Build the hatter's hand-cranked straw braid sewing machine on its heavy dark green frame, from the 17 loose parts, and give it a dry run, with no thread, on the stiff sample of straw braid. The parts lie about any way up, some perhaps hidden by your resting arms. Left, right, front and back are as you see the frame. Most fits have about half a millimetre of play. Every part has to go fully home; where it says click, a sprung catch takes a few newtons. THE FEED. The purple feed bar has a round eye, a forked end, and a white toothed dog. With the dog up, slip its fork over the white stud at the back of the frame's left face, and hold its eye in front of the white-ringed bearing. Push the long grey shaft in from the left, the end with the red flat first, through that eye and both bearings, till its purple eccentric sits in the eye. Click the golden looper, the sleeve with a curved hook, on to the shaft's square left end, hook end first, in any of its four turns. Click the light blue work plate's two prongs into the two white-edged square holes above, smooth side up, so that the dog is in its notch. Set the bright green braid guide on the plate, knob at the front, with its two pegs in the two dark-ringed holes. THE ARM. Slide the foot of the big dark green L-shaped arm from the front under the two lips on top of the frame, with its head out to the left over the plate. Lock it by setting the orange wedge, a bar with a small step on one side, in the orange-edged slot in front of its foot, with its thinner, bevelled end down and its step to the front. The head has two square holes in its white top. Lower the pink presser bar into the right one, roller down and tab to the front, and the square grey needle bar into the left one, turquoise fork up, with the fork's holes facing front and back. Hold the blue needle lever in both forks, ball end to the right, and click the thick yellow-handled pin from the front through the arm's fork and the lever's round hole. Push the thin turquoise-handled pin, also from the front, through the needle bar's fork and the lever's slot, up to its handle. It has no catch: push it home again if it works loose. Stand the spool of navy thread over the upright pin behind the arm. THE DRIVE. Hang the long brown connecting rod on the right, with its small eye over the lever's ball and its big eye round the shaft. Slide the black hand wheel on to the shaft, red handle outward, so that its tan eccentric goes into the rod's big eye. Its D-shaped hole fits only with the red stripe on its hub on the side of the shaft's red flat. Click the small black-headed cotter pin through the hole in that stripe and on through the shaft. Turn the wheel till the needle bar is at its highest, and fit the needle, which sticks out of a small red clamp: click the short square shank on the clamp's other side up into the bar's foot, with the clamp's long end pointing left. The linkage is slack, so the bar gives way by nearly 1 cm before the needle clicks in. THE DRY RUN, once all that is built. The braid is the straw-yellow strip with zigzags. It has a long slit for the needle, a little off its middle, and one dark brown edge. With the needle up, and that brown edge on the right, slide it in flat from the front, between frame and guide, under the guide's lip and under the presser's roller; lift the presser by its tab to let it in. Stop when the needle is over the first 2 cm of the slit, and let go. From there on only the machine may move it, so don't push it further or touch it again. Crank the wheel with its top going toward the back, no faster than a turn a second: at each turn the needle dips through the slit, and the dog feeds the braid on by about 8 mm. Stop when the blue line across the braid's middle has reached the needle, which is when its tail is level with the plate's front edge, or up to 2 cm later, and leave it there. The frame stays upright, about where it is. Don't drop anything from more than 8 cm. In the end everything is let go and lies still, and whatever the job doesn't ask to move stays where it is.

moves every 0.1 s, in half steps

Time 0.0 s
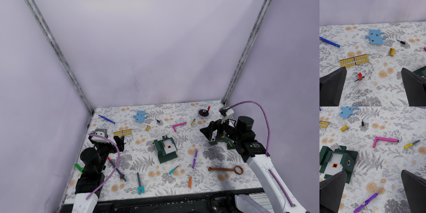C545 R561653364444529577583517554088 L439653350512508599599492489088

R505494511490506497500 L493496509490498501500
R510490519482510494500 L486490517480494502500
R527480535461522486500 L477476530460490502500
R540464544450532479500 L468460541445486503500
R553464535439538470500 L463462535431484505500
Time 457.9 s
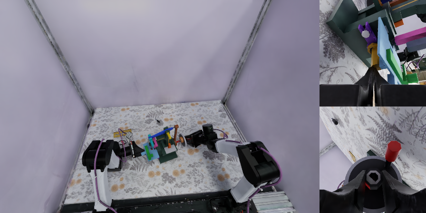C545 R539704375449565557524574438026 L478704353595503532516410461000

R507510507498504496490
R507510507
R507510507
R505510507
R505510507
R506510505
R504508504
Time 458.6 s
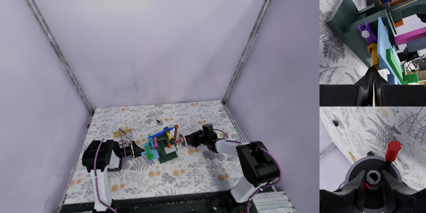C545 R540704375450565558524574437026 L478704353595503532516410461000

R502508502
R502504502
hold
R500498502
R498496502
R498496504
R500496504
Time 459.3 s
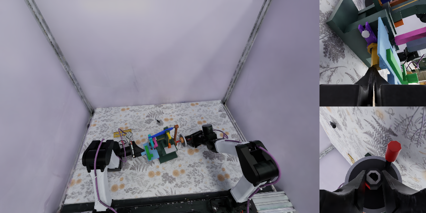C545 R540706375451566557525573436026 L478704353595503532516410461000

R500496502
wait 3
R496500500
R492500497
R490500497
R486500495
R488500497
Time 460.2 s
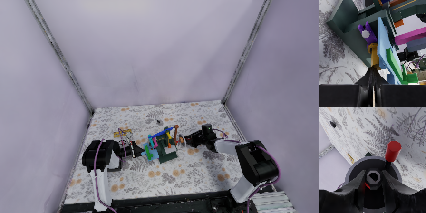C545 R539705375451566557525573437026 L478704353595503532516410461000

R490500497
R494500499
hold
R496500500
R496500500
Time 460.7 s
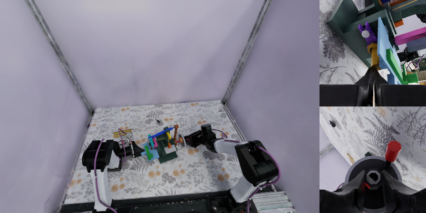C545 R538706375451566557525573436026 L478704353595503532516410461000

R496498500
hold
hold
hold
hold
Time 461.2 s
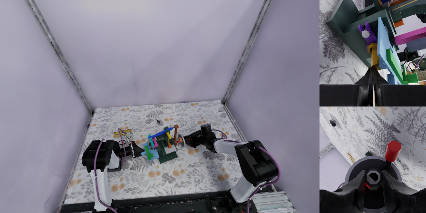C545 R538705375451566557525573436026 L478704353595503532516410461000

hold
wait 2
R496502498500500500506
R490502495
R485502493
R481502492
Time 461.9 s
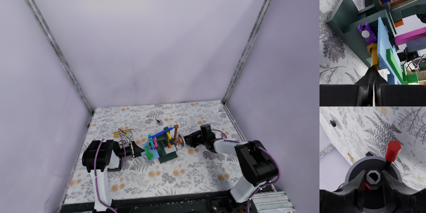C545 R537705375451566557525573437026 L478704353595503532516410461000

R500500500
R500500500
R510502503
R508502503
R502500500
R496500498
R492500495
R492500495
R487500493
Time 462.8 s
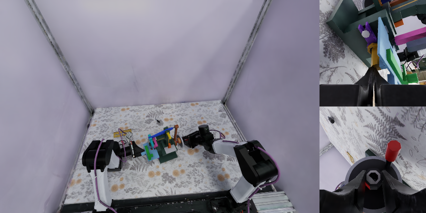C545 R535705374451566557526573437026 L478704353595503532516410461000

R485500493
R487500493
R485500493500504502500
R483498490
R483498492
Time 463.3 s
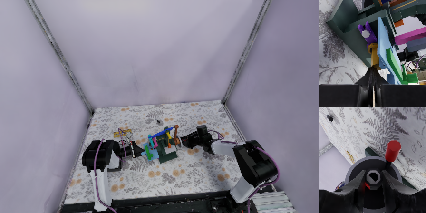C545 R532705373451566557525573436026 L478704353595503532516410461000

R485498493
R500500500500500500500
R500500500
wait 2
R496502496502502500500
R495504493504502498500
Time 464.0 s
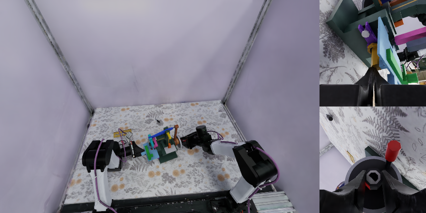C545 R532705373451566557524573436026 L478704353595503532516410461000

R489506493
R486508495
R484504496
R500500500500500500500
hold
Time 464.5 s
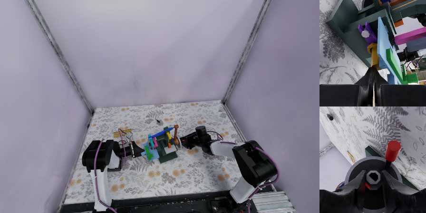C545 R531705373451566558524573436026 L478704353595503532516410461000

hold
hold
R494500495
R489500493
R485498491
R483498488500500498500
R500500500500500500500
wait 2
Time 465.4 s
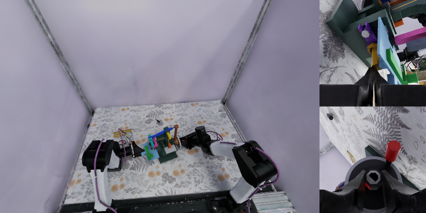C545 R531705373452566558524573436026 L478704353595503532516410461000

hold
R498502496500502500500
R495504493502502498500
R489506493
R484508494
R480502496
R500500500500500500500
hold
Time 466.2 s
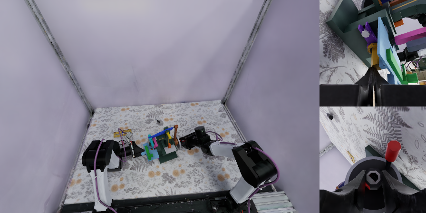C545 R530705372452566558524573436026 L478704353595503532516410461000

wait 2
R494500495
R491500493
R487498491500500498500
R487498489
R485498489
R483498488
R483498486
R483498486500498498500
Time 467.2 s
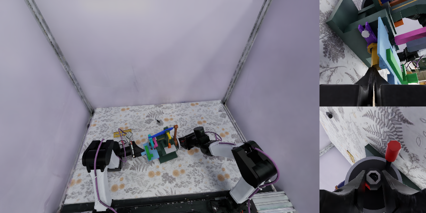C545 R529705372452566558524573437026 L478704353595503532516410461000

R481496484500496500500
R479496484500494502500
R476494482500492502500
R474494479500490504500
R470492477498490504500
R466492473497488506500
R463490470497486506500
R500500500500500500500
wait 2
R496500498
R496500498500500500490 L488500495
L477500492
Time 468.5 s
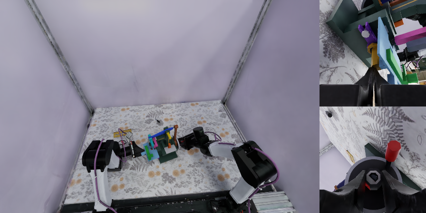C545 R528705372452566558524574437026 L478704353595503532516410461000

L455500484
R496500498 L434502474
R496500498 L419502468
R496500496 L417502460498506500500
R496500496 L440502460498512500500
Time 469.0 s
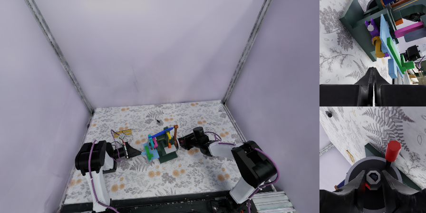C545 R528705372452566558524574437026 L467704352593504537520411459000

R496500498 L460504460496514498500
R496500498 L475504463492514495500
R496500496 L479506470490512495500
R496500498 L478498478492510495500
R496500498 L477490484494508495500
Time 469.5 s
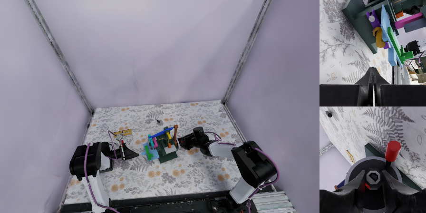C545 R528705372452566558524574437026 L464704349594506535520411460000

R496500498 L477484488496508496500
R496498498 L477484490496508496500
R496500498 L475482488497508494500
R496500498 L477482486495510493500
R496500498 L478482480495510491500
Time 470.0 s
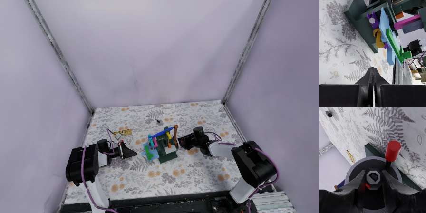C545 R528705372452566558524574437026 L461703351593509534523412459000

R496500498 L478482476493510489500
R496500498 L481482470493508487500
R496500498 L483482468493508485500
R496500498 L485482468496506484500
R496500498 L485480472498506484500
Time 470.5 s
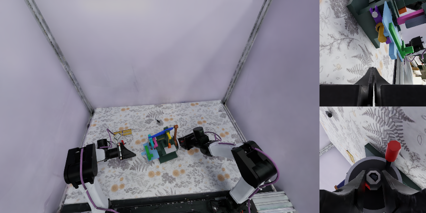C545 R528705372452566558524574437026 L459704349594512532525412460000

R496500498 L484480474498504482500
R496500498 L486482477498502480500
R496500498 L488490477496502478500
R496500498 L488496479494500475500
R496500498500498500535 L490494483492498475500
